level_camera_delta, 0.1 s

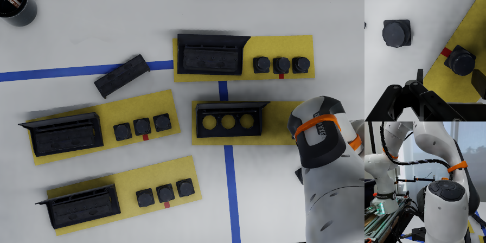R 398 899 -2, 0 100 -1, -50 0 86, 69. Camera 966, 6 100 5, 100 -6 0

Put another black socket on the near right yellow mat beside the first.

R495494424500496500501
